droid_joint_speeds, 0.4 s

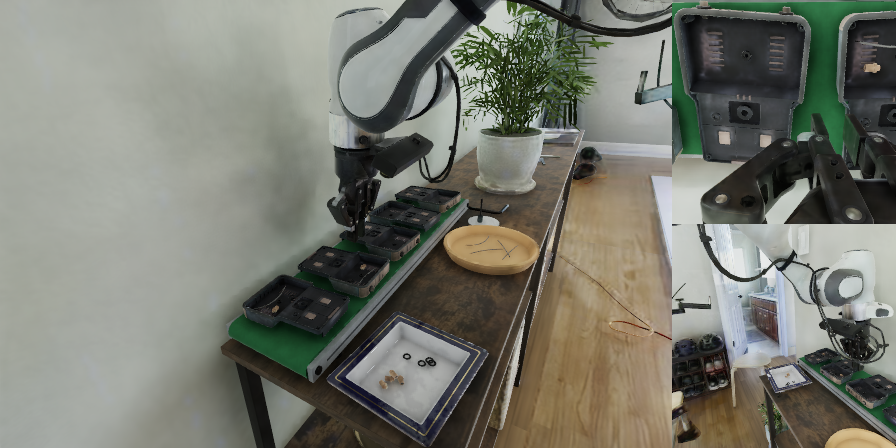R joints 0 37 -3 -94 -1 138 -2, 711 -34 97, 9 -4 -99, 2 100 -3, 20. Camera 380 463 390, 55 -73 -42, -82 -57 -7

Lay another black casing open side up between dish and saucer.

[-0.26, 0.06, -0.07, 0.14, 0.05, -0.25, -0.24, 0.78]
